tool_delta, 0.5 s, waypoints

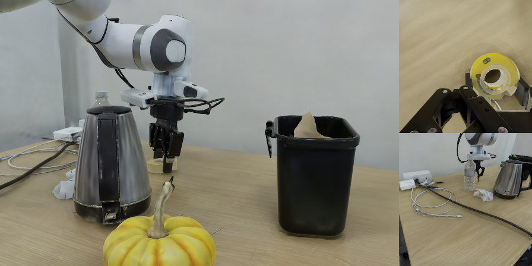R -90 291 956, -12 99 -7, -49 0 87, 53. Camera 304, 0 22 98, 100 0 0

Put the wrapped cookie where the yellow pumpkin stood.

R498498499500500500460
